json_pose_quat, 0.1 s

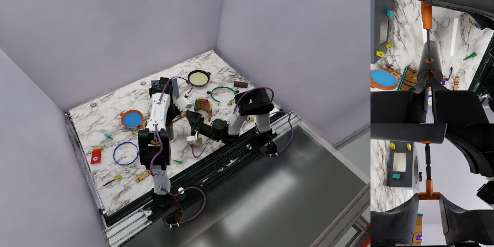R 278 1 132, 85 53 2, -7 8 99, 42. L 287 110 148, 0 -26 -96, -100 -1 0, 3. Camera -183 311 940, 45 -29 -85, -54 -84 0
{"right": {"position": [0.278, 0.001, 0.132], "rotation": [0.378, 0.310, 0.629, 0.605], "gripper": 0.042}, "left": {"position": [0.287, 0.110, 0.148], "rotation": [0.093, 0.703, -0.698, 0.095], "gripper": 0.003}}

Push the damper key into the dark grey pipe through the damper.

{"right": {"position": [0.279, 0.008, 0.132], "rotation": [0.376, 0.312, 0.627, 0.607], "gripper": 0.030}, "left": {"rotation": [0.094, 0.703, -0.699, 0.095], "gripper": 0.000}}
